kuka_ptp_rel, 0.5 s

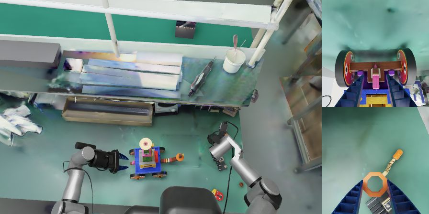R joints -44 -44 47 -78 -31 62 -31, 513 -286 71, 47 -15 -87, -29 -96 0, 41. L joints -12 44 -5 -76 90 79 4, 331 235 86, 10 -69 -72, 99 14 0, 39. Camera 57 56 1356, 45 1 -89, 6 -100 2

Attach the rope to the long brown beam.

R: PTP_REL {A1 -4.39, A2 0.09, A3 -3.40, A4 -25.07, A5 0.21, A6 29.39, A7 16.04}
R: GRIP(29.4)
L: GRIP(39.6)
